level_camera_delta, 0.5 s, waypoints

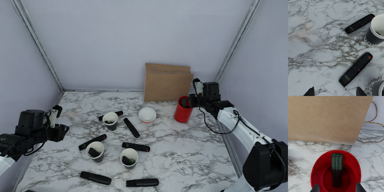R 288 621 576, -14 61 78, 99 0 17, 41. L -369 629 376, 14 72 68, 98 0 -20, 50. Camera 853, 2 73 68, 100 -2 0

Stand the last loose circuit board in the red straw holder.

R500498500502500500501 L500500500499499500500
